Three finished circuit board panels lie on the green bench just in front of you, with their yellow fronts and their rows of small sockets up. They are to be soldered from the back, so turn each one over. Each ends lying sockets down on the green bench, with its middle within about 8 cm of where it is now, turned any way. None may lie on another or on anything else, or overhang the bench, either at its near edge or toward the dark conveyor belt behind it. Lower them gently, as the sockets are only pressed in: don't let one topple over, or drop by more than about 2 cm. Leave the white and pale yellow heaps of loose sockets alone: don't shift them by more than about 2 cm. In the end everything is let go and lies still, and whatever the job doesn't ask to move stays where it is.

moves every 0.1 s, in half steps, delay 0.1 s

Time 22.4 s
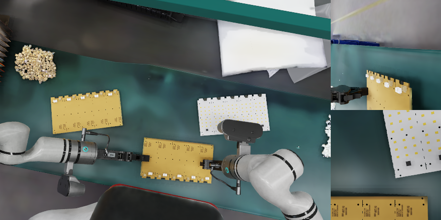C581 R533712242477597502597523492000e577645197 L487706246584554492446584505034e388618249

L518500501e498512486
L514502497
L514500497
L514500498
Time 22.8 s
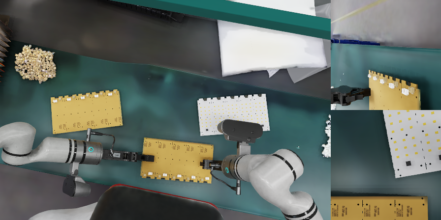C581 R533712242477597502597523492000e577645197 L490705246584554492446584505034e388620248

L512500502
L505500502
Re508496503 Le497502493
Re508496503
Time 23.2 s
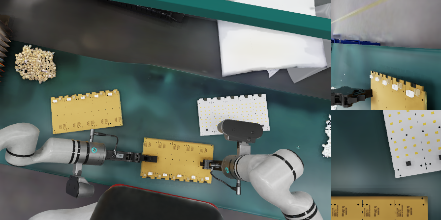C581 R533712242477597502597523492000e577645197 L492705246584554492446584505034e389620248

hold
hold
hold
hold
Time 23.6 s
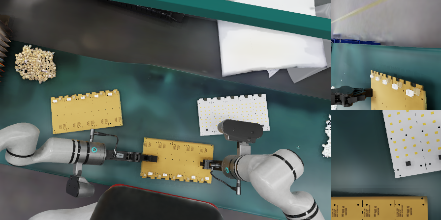C581 R533712242477597502597523492000e578645197 L492705246584554492446584505034e389621247

R502490499 L498500501501500502466
R502478499 L498498501501500502466
R511452500 L500490500500500500478
R517436499 L499490503501500502489
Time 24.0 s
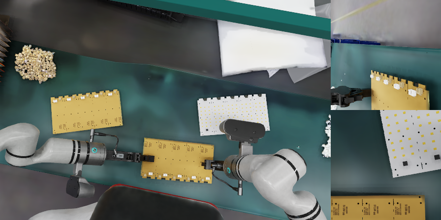C581 R534709242478597502597522491000e579644198 L492705246584554492446584504011e388620247

R514452498 L497492503501500502490
R524446496 L496468502500500485490
R542424496 L496440502499500470491e478510446
R544428497 L491424499484492483494e467480462
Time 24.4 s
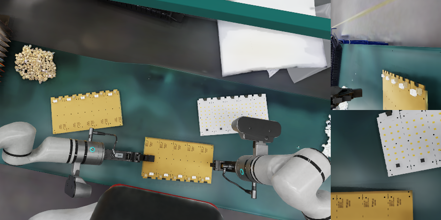C581 R539697241477597502597523490000e583641202 L493698246588547492453588505005e387619246

R533442497e553452524 L491416493471486499500
R516464498e549454519 L494416496471486503500
R511478500 L494426500474488504500
R502486499 L494440500480490504500
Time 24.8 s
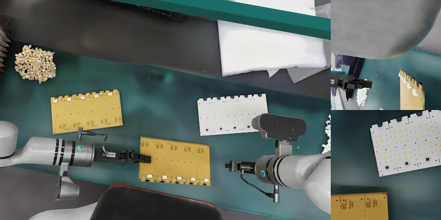C581 R545687241477597502597523491000e592634205 L492682245591542492457589483002e381611243

R498490501 L496468500453478506498e490470502
R497496499e522474506 L496492502421464509498e498486505
Re526472505 L498500501415460509498
L500498500415460509498
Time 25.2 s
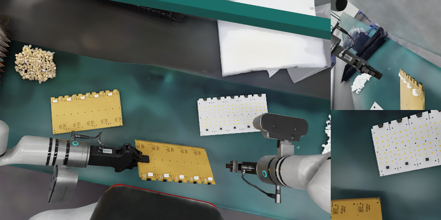C581 R545686241477597502597523491000e594631206 L491676245590542492462570440002e380605245

L501498502412460508498
R496498500 L502496499412460508498
R496498500 L501496502412460508498e502496504
Re512484504 L502494499412460508498e499498498
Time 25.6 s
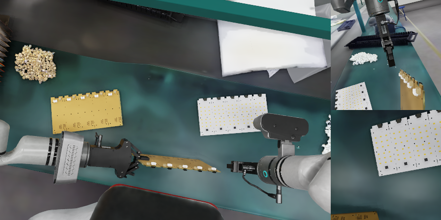C581 R546686241478597502597522492000e596629206 L491676245590543491485512402002e381602249

Re512484504 L501498497417460508498
R504500500 L501498497414460507498
L500498500412460508498
L501496502412460508498e503494507
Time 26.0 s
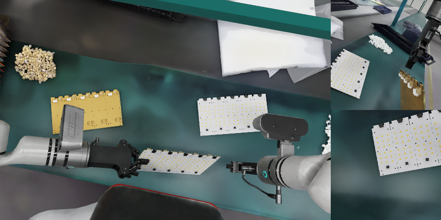C581 R545686241477597502597523492000e597628206 L491676245590542491516449415002e382602250

L503494501412460508498e500498500
L499500498417460508498
L498526494438470508498
L499542492463484504498
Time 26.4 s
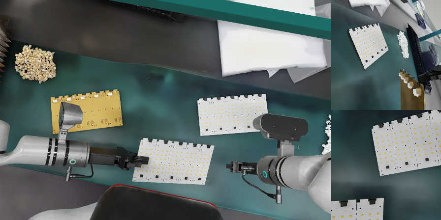C581 R545686241477597502597523492000e597628206 L491677245590543492538413468002e383602252

L503534490478492500498e503538486
L504524490484494498498e499534481
L503526492485494500498
L501526493485494500498
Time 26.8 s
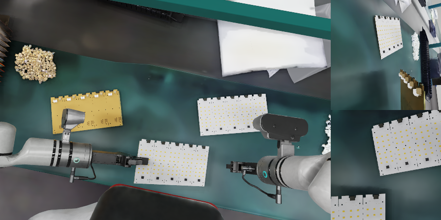C581 R545686241477597502597523492000e597628206 L490685244590543491541410487002e384608250

L503518492487494499498
L504514494489494500498e497522482
Re506492504 L505506496493498499498e493518477
Re506492504 L500508496
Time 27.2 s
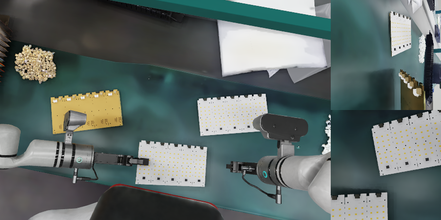C581 R545686241477597502597523492000e597627206 L491689244590542491542409496002e385612249

L500510496
L503512497
L504512494
L504504494e495514478
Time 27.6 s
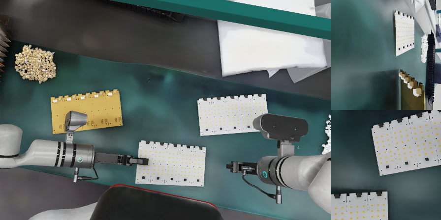C581 R546686241477597502597523492000e598627206 L490692244590542491542409496002e385615247

L502498495e493508479
hold
hold
hold
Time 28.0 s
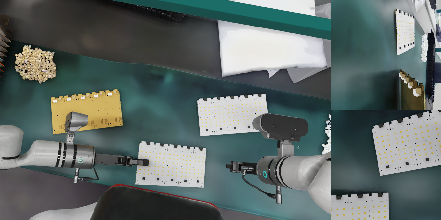C581 R545686241477597502597523492000e598627206 L490693243590542491542409496002e384616244

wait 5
R500500500500502500535 L500510500500500500520
R500500500500502500535 L498518501500500500520
R500500500500500500528 L498534501500500504516
R500500500500500500508 L499544498501500508500e508526484
L499550498502500514500e507522486
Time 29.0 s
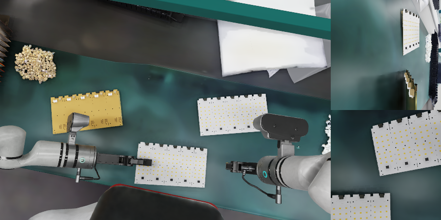C581 R545686241477597502597523491034e598627206 L490697244590544491543410496021e386619244

L499550498503500518500
L500540500504500524500
L500532500504502531500
L488518503506502534500
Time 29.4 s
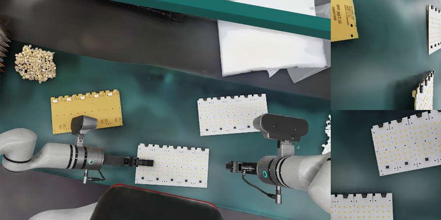C581 R545686241477597502597523491034e598627206 L491706243582557492557418496021e388620246

L480510508507502538500
R481504512501498508500 L468504511506502530500
R462506524503496518500 L456506514505500522500
R446508531505498522500 L451500513501494519500
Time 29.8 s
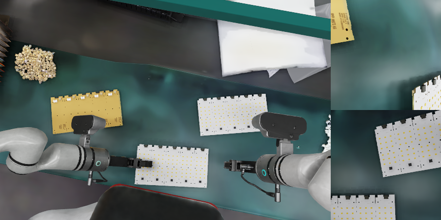C581 R543686243474596502596526493034e597627206 L488707243569572493572431492023e391613257

R438510534502500521500 L455492516499492518500
R444510532502498516500 L462490518502494514500
R446508537503498514500 L451492522502494514500
R441510540503498514500 L440490529502494514500
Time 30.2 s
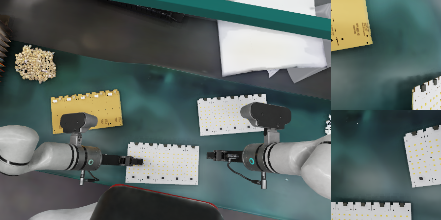C581 R532688249461592503592539495034e593632208 L481704244562578495578438495024e389607258

R435510542504498516500 L434488534502494514500
R459506526502498510500 L457492522502496510500
R459508526502498510500 L457492522499496509500
R447512535503498512500 L443492530499496509500
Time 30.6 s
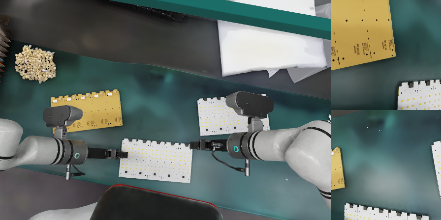C581 R522690255453588504588547496034e588635212 L471702249556583497583444497022e387598258

R434512540504498516500 L428492540501492513500
R459506526504498509500 L451496529499492509500
R458508524502498510500 L455496527499494509500
R447512535503498512500 L442496532500494511500
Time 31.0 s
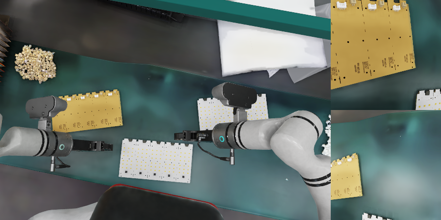C581 R512691261445584505584555499034e583638215 L461701254551586498586449499022e385589257

R436512539503498514500 L428498540499490513500
R458506524502498510500 L453498528499492507500
R458508524502498510500 L455500527497490508500
R446512531503498514500 L442502532497492510500
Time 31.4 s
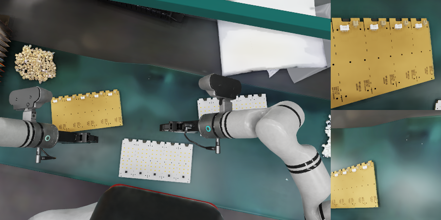C581 R502694267439579505579561501034e578640218 L451700259545589499589455501022e383584254

R430510535502498516500 L428502540498490512500e469502450
R454506519500498511500 L452502520497490508500e474510457
R452506520500498511500 L447508513497494510500
R443512530502498514500 L439510525497494510500
